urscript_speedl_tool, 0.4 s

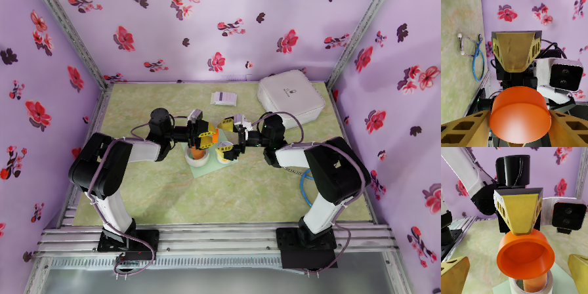R -2 651 413, -100 2 5, 5 6 100, 92. L -20 648 418, 100 1 -5, 1 -100 4, 50. Camera 843, 0 87 50, 100 0 0

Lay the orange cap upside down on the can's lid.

speedl(in_tool([-0.002, 0.001, 0.000, 0.00, 0.00, 0.00]), a=5) # right
rq_move(1) # right
speedl(in_tool([0.001, 0.000, 0.001, 0.00, 0.00, 0.00]), a=5) # left
rq_move(234) # left
